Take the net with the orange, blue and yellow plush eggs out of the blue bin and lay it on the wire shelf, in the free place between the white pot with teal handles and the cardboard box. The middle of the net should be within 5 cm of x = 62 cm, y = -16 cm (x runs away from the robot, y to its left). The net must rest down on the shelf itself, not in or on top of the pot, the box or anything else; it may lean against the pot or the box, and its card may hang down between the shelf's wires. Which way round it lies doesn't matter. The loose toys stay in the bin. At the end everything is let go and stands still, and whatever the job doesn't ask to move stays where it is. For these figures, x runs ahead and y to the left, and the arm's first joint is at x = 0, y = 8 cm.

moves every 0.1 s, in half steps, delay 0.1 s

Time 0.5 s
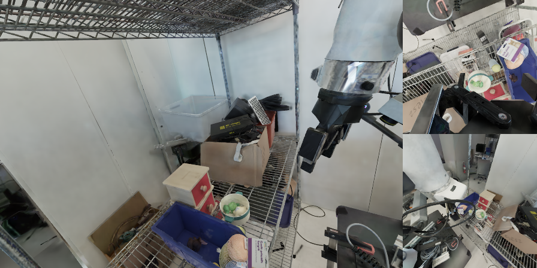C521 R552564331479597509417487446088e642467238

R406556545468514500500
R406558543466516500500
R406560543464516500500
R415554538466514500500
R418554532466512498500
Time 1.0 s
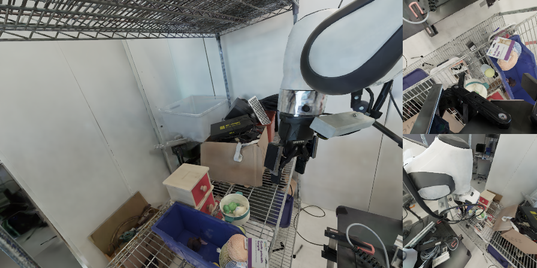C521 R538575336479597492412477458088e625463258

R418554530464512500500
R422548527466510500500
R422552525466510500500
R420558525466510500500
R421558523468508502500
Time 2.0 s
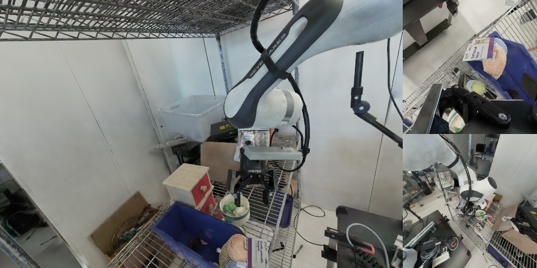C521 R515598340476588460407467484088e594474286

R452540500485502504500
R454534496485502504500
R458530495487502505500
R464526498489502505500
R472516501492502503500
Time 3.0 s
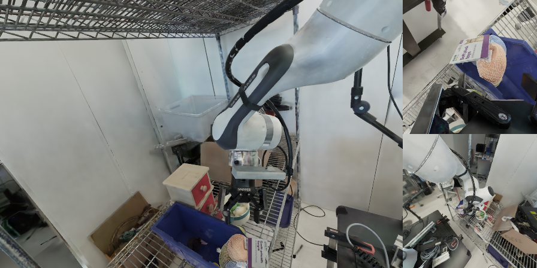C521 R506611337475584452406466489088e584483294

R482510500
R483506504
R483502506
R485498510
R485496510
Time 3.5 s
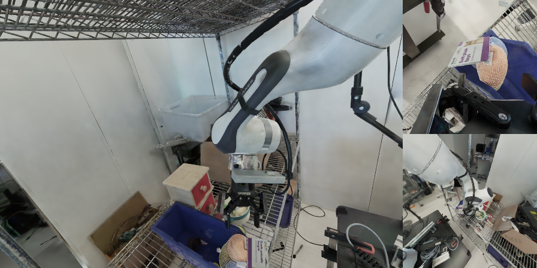C521 R505613336475584451407466489088e583484295

R489496511
R493498507
R498500504
hold
hold
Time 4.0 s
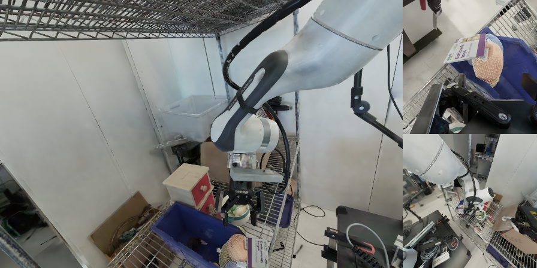C521 R504612337473583451407464489088e583484296

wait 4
R497512492
R492526485
R488538478
R489544474
R491542475
R495536477
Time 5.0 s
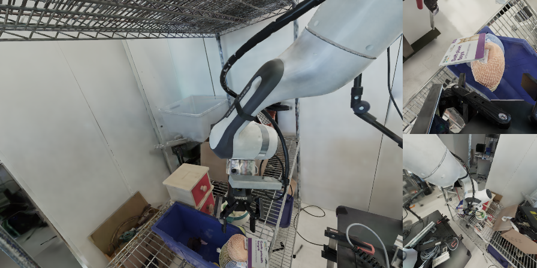C521 R501617335473583451407464490088e581486297

R496528481
R498522484
R500514486
R500514486
R500514486
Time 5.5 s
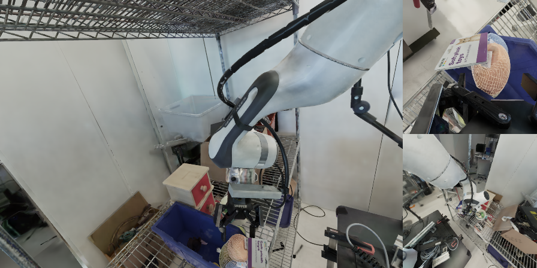C521 R500621333473583451407464490088e579488298

R500516484
R502514484
R504512486
R505508491
R507504491
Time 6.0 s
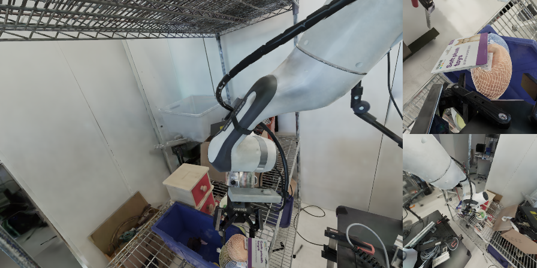C521 R499623331473583451407463490088e578489298

R507502493
R505502493
R507502493
R507500493
R506498497
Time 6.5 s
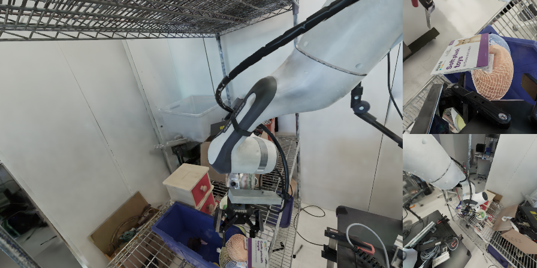C521 R499624331473583451407464489088e578489298

R506496499
R504494500
R504492500
R502492500
R500494498
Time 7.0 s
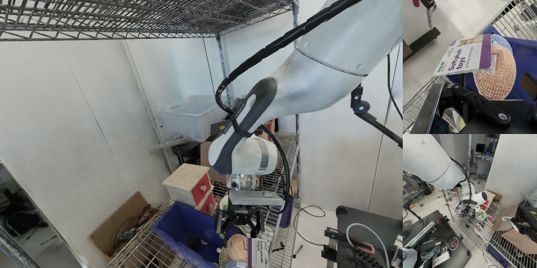C521 R500624331474583451407464489088e578489297

R500496498
hold
hold
hold
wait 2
R500500500498500500460
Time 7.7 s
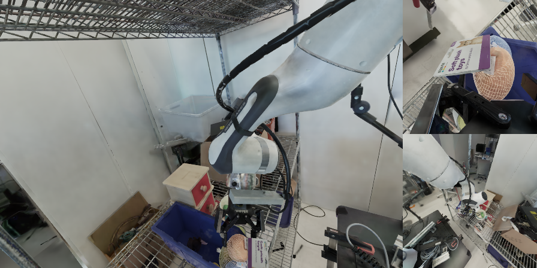C521 R500624330473583451407464489088e578488297

R500500500498500500460
R500500500498500500460
R500500500498500500460
R500500500498500500460
R500498500498500500460
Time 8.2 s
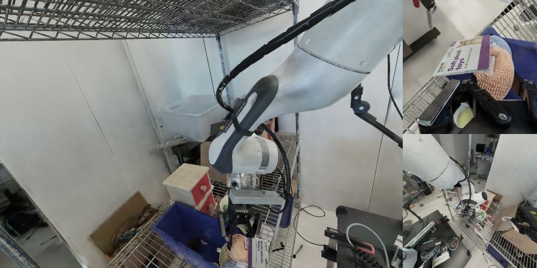C521 R500624330473583451407464489052e578488297

R498498500498500500460
R498498500498500500460
R502480500498500500460
R504464498500500500460
R506430497
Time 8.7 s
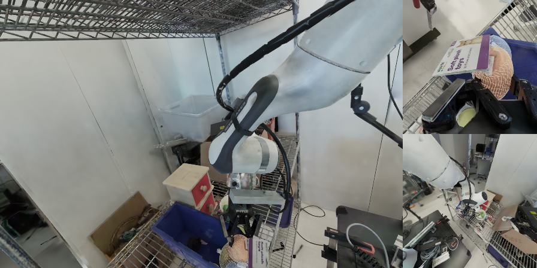C521 R500623330473583451407464489045e579488296

R507402493
R510372487
R514352482
R522344488507500495490
R527344497513500493490
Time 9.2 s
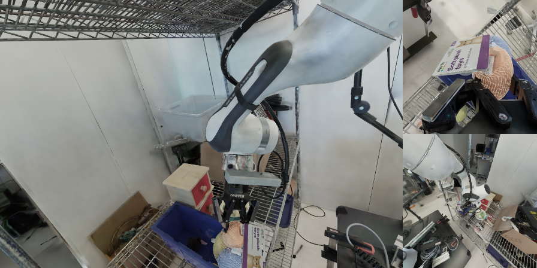C521 R499605330472582450408462489045e584481292

R543364529521500492490
R556382555527502493490
R564426572529502493490
R567460579529502493490
R565486580527500493490
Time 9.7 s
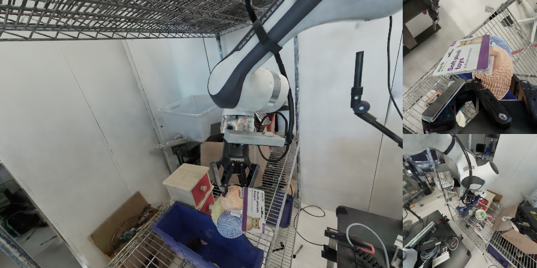C521 R505581338472588460408464484045e595472283

R560508584529500493490
R556518589533500496490
R553522591535498496490
R538516565527498497490
R539518563527496497490
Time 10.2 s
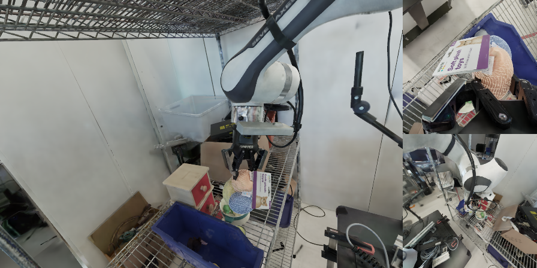C521 R515582353475593474407469481045e598470283

R540522569528496499490
R547528580532496498490
R539522563526496499490
R538528565527496497490
R538534569529496497490
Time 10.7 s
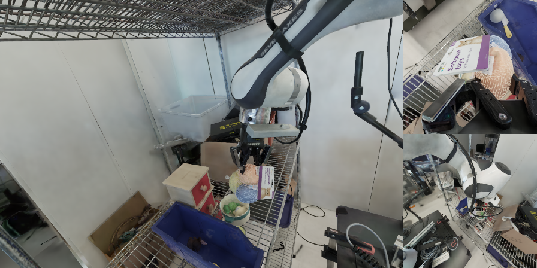C521 R522586364475596486407473477045e599470284

R543542580532494498490
R533536562527494497490
R533542564525494497490
R532548570527496497490
R537556579529496497490
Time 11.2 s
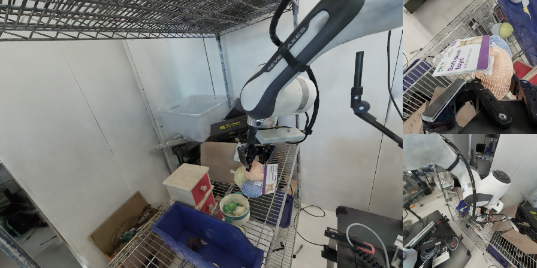C521 R529592374475597499407476474045e599471285

R529546562523496497490
R527552560521494496490
R525556563523494497490
R526566570525494497490
R518554554518496498490
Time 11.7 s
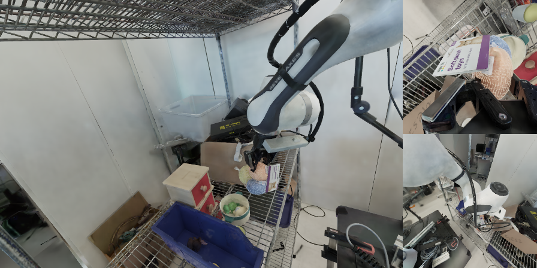C521 R535600384477597510406481471046e597474290

R513558546514496500490
R503554539512496501490
R499550538510496501490
R498548536510496501490
R494540536510496503490
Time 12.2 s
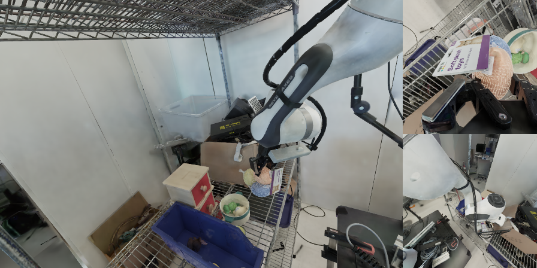C521 R540611389479597514406484469046e593478295

R490528533508496503490
R486524531508496503490
R484520528508496503490
R483520526508496503490
R483522524508496503490
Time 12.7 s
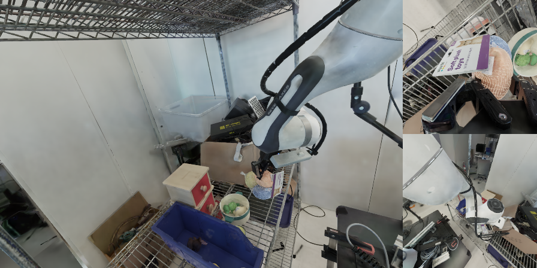C521 R541616391479597515406484469046e592481299

R485524524506498503490
R485522524506498503490
R485516524508498503490
R485510524508496503490
R483506522508496503490
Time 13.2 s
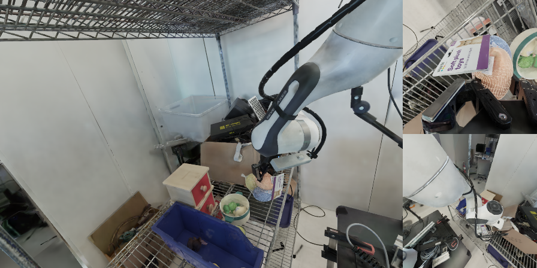C521 R541619391479597515406484469046e591482300

R483504522506496503490
R483502522506496503490
R485502522506496503490
R488504519506498503490
R492504513
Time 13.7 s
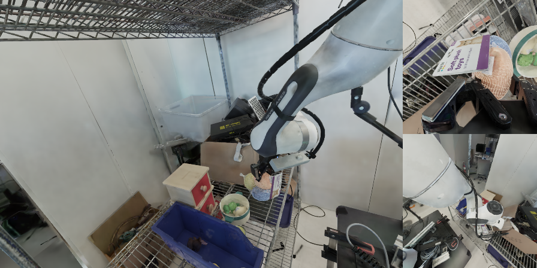C521 R540619393478596517407484468046e591483301

R495504505
hold
hold
hold
R502496498
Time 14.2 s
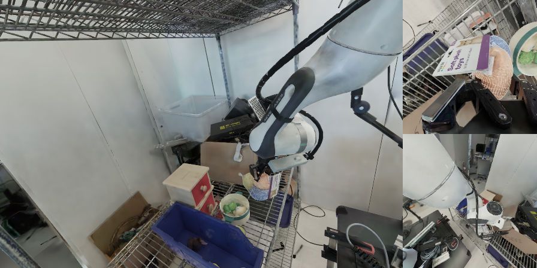C521 R539620394477596518407484467045e591484303

R502496498
R502496498
R502496498
R502496498
R502496498
R502496498
R502512496502500498490
R500526496
R501536494502498496490
R501544492
R501544494
R500540496502500496490
R500530498
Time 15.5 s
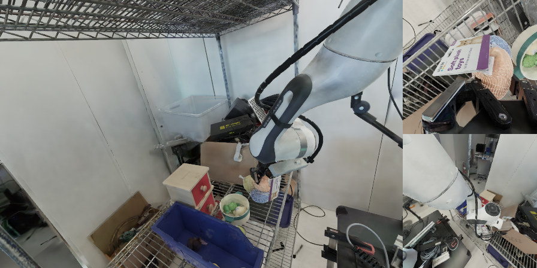C521 R540624394478596519407485467045e590486304

R498528498
R496526498
R496528498
R496526500
R496520500
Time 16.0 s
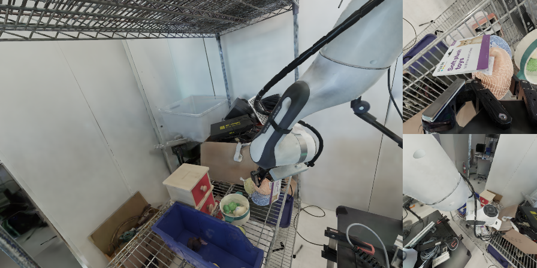C521 R540627394479596519407486467045e588488305

R498516502
R496512503
R496510503
R496510503
R496510503
R498508504
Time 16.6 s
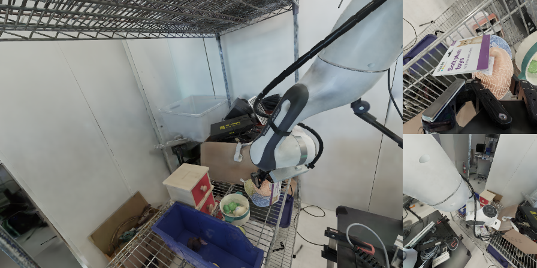C521 R540629393479596520407487467045e588488306

R498506502
hold
hold
hold
hold
R502500500500500500540
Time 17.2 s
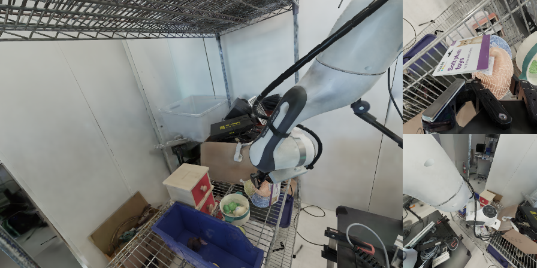C521 R539630394479596520407487467045e588489306

R502498500500500500540
R502498498500500500540
R500498498500500500536
R505480495500500500527
R509460491500500500518
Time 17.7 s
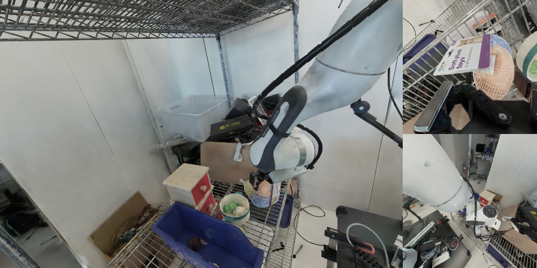C521 R539630394479596520407487467075e588489306

R518422482500500500509
R527388473
R539360458
R545346443
R544366439494500497500
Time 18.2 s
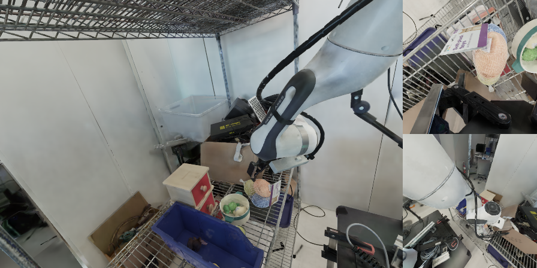C521 R541617396478595522407486466088e591483301

R540390436494502497500
R533436444492502497500
R526470451493502495500
R521492460493504495500
R516500468495504495500
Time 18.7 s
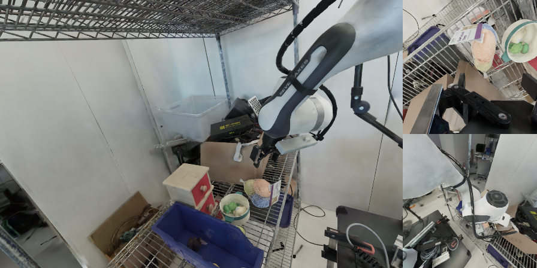C521 R544600392476595522408485465088e599474291

R514500471495504495500
R513496473495504495500
R511494477
R508492483
R505492491
